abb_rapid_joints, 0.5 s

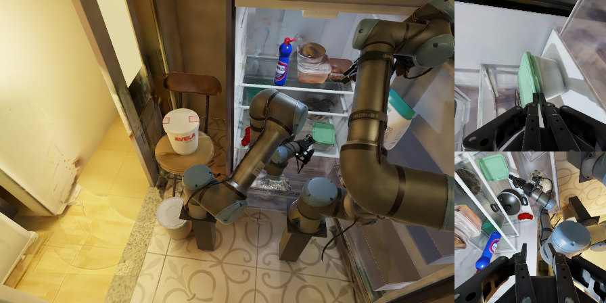R joints -99 -63 -91 -106 120 99, 298 -271 859, 21 47 -86, -95 29 -7, 36. L joints -124 -152 -114 68 79 92, 468 -296 339, 68 -67 -32, -23 22 -95, 6. Camera -538 38 1384, 64 9 -77, 14 -99 0
T_ROB_R: MoveAbsJ [-98.6,-63.4,-91.5,-105.7,120.0,99.2], vmax, fine, tool0;
T_ROB_R: g_MoveTo 36.2;
T_ROB_L: MoveAbsJ [-123.9,-152.2,-114.1,67.7,79.4,92.4], vmax, fine, tool0;
T_ROB_L: g_MoveTo 6.0;

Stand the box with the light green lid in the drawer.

T_ROB_L: MoveAbsJ [-123.6,-142.7,-120.0,64.2,79.1,92.5], vmax, fine, tool0;
T_ROB_L: g_MoveTo 0.1;
